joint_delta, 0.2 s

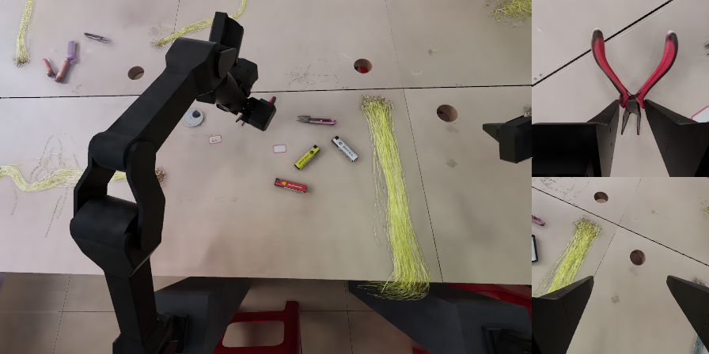R joints 1 91 73 -36 -5 -22, 416 -317 170, 59 9 -80, 37 -92 16, 86. L joints -14 138 121 -56 4 16, 519 197 49, 26 -15 -95, -51 -86 -1, 25. Camera 200 106 531, 28 6 -96, 2 -100 -6

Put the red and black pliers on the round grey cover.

L503496493505501500475
